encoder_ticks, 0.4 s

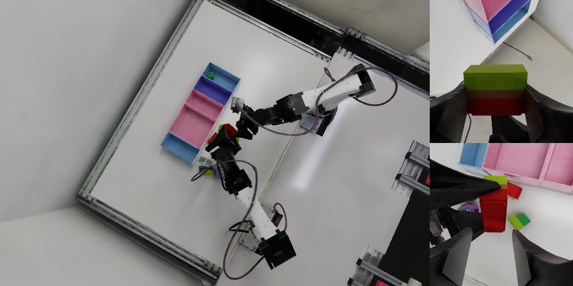R joints 49 84 72 -28 13 37, 285 -4 238, 66 42 -63, 25 -90 -35, 52. L joints -33 81 52 -9 10 -110, 316 27 198, 55 -56 -61, 72 -6 69, 63. Camera 276 203 1336, 6 -10 -99, -88 -48 0
2603,3000,2871,1725,2191,2464,52,1673,2970,2637,1944,2159,793,63

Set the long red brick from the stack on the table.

2596,3043,2890,1736,2194,2476,52,1673,2970,2637,1944,2159,793,52
